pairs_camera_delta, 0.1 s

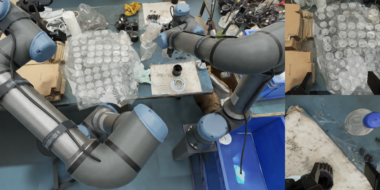R 199 -276 1088, 1 46 89, 58 -73 37, 72. L -383 -228 721, -3 -3 100, 100 -9 3, 88. Camera 961, -1 -46 -89

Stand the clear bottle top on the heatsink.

R: position x=-25 y=-62 z=+14 rotation rx=-0.2 ry=+0.0 rz=+0.0 grip=-1
